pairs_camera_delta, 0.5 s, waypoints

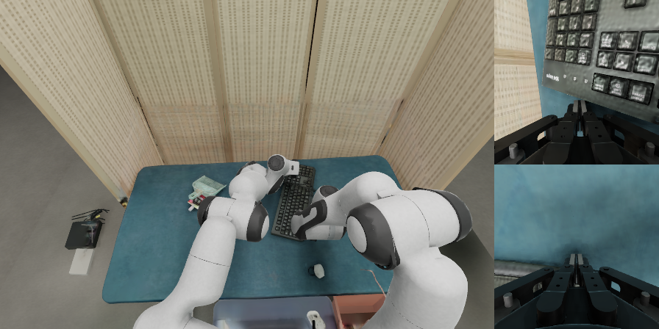R 278 308 1116, -2 66 75, -19 74 -65, 1. L 197 36 1365, 23 13 96, -8 99 -11, 1. Camera 1077, -3 -66 -75

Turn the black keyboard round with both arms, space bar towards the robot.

R: position x=-12 y=-3 z=+4 rotation rx=+0.1 ry=+1.3 rz=+0.7 grip=-1 | L: position x=+5 y=+0 z=+0 rotation rx=-1.0 ry=+0.6 rz=+1.4 grip=-1
